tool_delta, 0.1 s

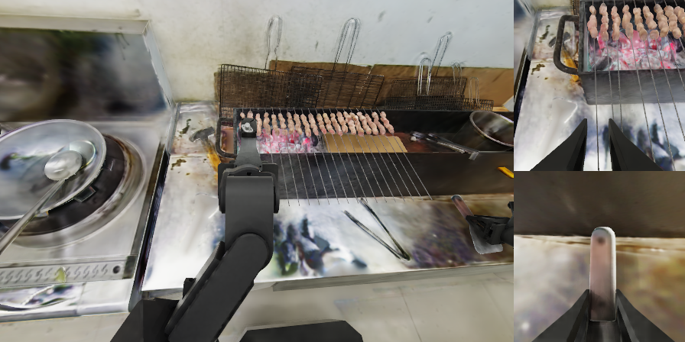R 764 602 248, -8 64 76, 99 0 11, 26. L 4 362 241, -1 70 71, 100 -1 3, 21. Camera 667, 6 83 56, 100 -7 0

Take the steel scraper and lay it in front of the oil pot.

R491520513497499502474 L502494520505499497501
